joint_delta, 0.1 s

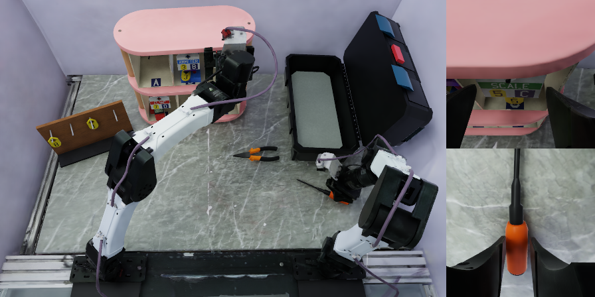R joints -27 87 44 -49 -24 -90, 217 -368 22, 18 38 -91, 89 -45 -1, 24. L joints -44 124 117 -11 -48 -11, 517 -19 292, 98 9 -18, 9 -100 -2, 76. Camera -185 13 961, 52 -3 -85, -2 -100 2

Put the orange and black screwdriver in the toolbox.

R500472532417500523476 L480458442513473482501
